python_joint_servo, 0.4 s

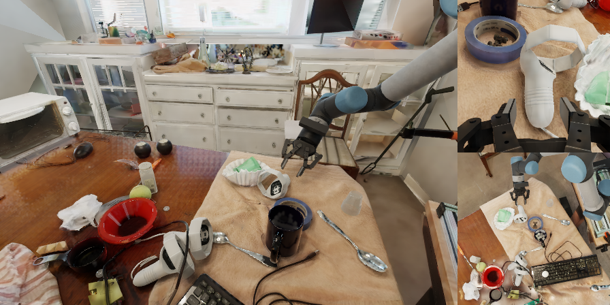R joints -225 -61 108 -102 -49 -151, 529 -109 59, 15 77 -62, 98 -3 19, 48. Camera 383 529 502, 45 -72 -52, -85 -53 -1
arm.servo_j([-3.921, -1.057, 1.877, -1.788, -0.860, -2.640])
arm.gripper.move(0.048)

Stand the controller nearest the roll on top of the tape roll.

arm.servo_j([-3.886, -1.062, 1.917, -1.855, -0.844, -2.599])
arm.gripper.move(0.047)
